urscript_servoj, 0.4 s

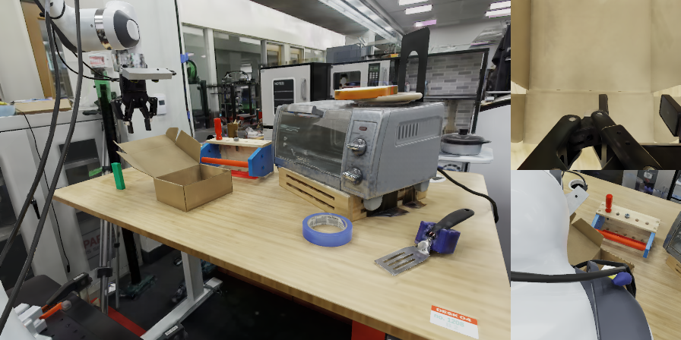R joints 19 16 13 -105 -3 121 -50, 531 328 199, -2 2 -100, -99 15 2, 50. Camera -27 -453 320, 80 52 -30, 52 -85 -6
servoj([0.3402, 0.2725, 0.2238, -1.8322, -0.0439, 2.1093, -0.8664])
rq_move(104)

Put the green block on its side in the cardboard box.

servoj([0.4332, 0.3985, 0.2268, -1.6386, -0.1281, 2.0225, -0.7310])
rq_move(105)
